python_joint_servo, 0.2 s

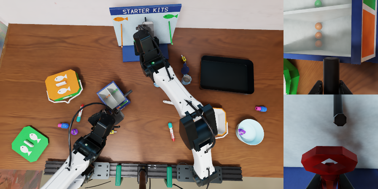R joints 31 130 110 -15 21 12, 579 5 185, 84 7 -54, 10 -99 2, 13. L joints -31 60 20 -14 -26 35, 256 189 83, 69 11 -71, -59 -49 -65, 14. Camera 145 6 874, 25 1 -97, 3 -100 0
right.servo_j([0.536, 2.270, 1.915, -0.260, 0.358, 0.201])
right.gripper.move(0.013)
left.servo_j([-0.538, 1.047, 0.351, -0.240, -0.451, 0.615])
left.gripper.move(0.014)

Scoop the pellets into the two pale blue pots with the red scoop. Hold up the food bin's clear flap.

right.servo_j([0.549, 2.174, 1.831, -0.237, 0.386, 0.230])
right.gripper.move(0.000)
left.servo_j([-0.522, 1.024, 0.337, -0.239, -0.456, 0.677])
left.gripper.move(0.009)
